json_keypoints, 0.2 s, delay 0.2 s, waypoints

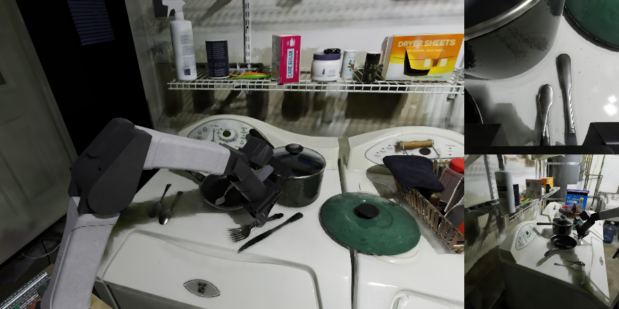R 460 -165 30, 46 -27 -85, -50 -87 0, 28. Camera -14 -373 542, 74 44 -50, 49 -87 -5
{"arm": {"points": [405.1, -133.4, 131.3, 472.0, -144.5, 29.5, 448.1, -186.0, 29.6]}}

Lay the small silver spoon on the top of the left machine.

{"arm": {"points": [417.3, -114.2, 192.7, 483.8, -116.4, 89.8, 465.0, -161.5, 90.3]}}
